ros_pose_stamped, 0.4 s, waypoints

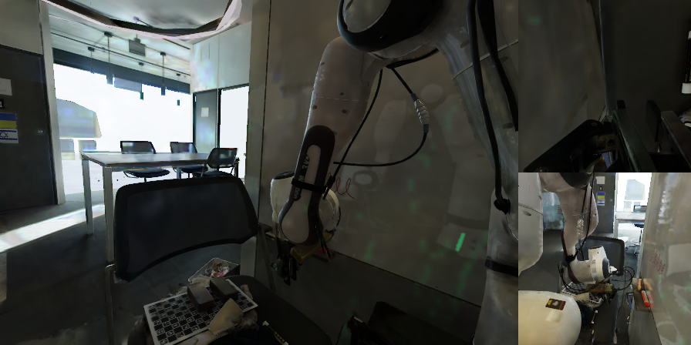R 431 -122 108, -1 -18 -98, 12 98 -18, 25. Camera 105 390 535, 68 -72 -16, -72 -69 6
pose: {position: {x: 0.4309, y: -0.1223, z: 0.1077}, orientation: {x: -0.058, y: -0.994, z: 0.093, w: 0.001}}
gripper: {position: 0.0248}

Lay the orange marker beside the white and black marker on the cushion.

pose: {position: {x: 0.5224, y: -0.2365, z: 0.1835}, orientation: {x: -0.072, y: -0.979, z: 0.189, w: 0.016}}
gripper: {position: 0.0249}
